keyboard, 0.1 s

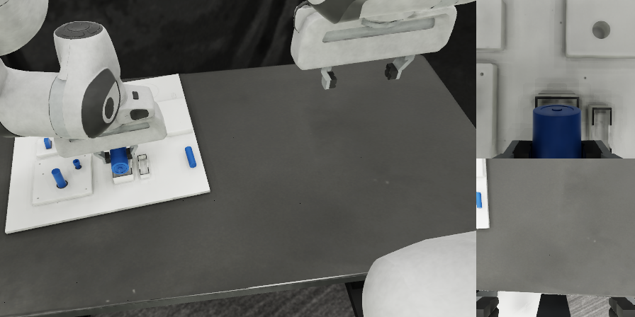R 168 379 490, 2 100 2, 98 -2 19, 78. L -238 644 582, 0 100 1, 97 0 26, 33. Camera 700, 0 75 66, 100 0 0

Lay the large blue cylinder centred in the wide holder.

L> x4
